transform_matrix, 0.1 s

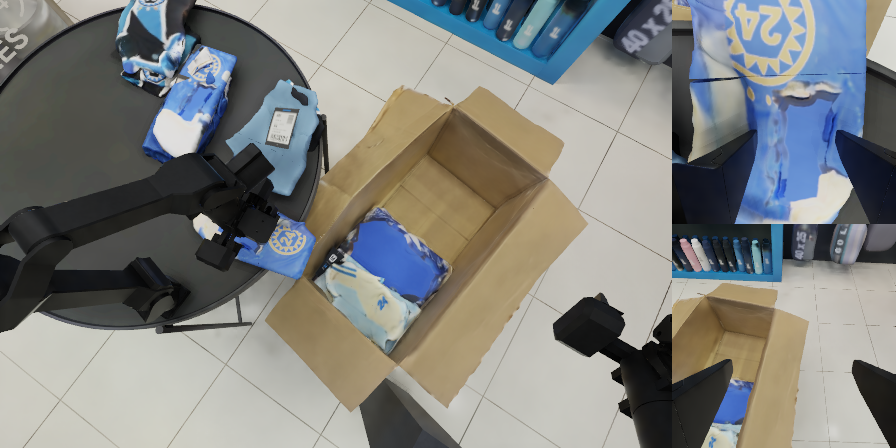R 347 -308 286, 76 0 -65, 2 -100 3, 86. L 194 247 43, -2 -10 -99, -99 -14 3, 56. Camera 147 0 753, 21 14 -97, 55 -84 0
right matrix: 0.651 0.020 0.759 0.347 0.033 -0.999 -0.002 -0.308 0.758 0.026 -0.651 0.286; gripper: 0.086
left matrix: 0.142 -0.990 -0.017 0.194 -0.985 -0.140 -0.099 0.247 0.095 0.031 -0.995 0.043; gripper: 0.056

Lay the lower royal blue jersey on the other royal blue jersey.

right matrix: 0.651 0.022 0.759 0.347 0.034 -0.999 0.000 -0.308 0.758 0.026 -0.651 0.286
left matrix: 0.142 -0.990 -0.012 0.196 -0.986 -0.140 -0.096 0.244 0.093 0.025 -0.995 0.041; gripper: 0.065
